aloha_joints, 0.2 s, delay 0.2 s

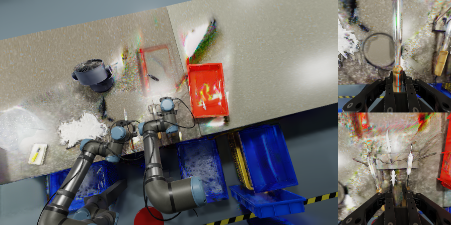R joints -91 -105 -109 -58 91 7, 528 -385 98, 0 0 -100, -14 -99 0, 32. L joints -115 -104 -107 -60 90 -25, 430 -95 111, 0 0 -100, 0 -100 0, 29. Camera 320 -351 1340, 18 -4 -98, -22 -98 0
[-1.999, -1.824, -1.865, -1.056, 1.572, -0.435, 0.33, -1.581, -1.826, -1.901, -1.006, 1.590, 0.129, 0.36]

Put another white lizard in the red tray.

[-1.989, -1.816, -1.875, -1.052, 1.573, -0.424, 0.00, -1.551, -1.864, -1.935, -0.939, 1.591, 0.160, 0.36]
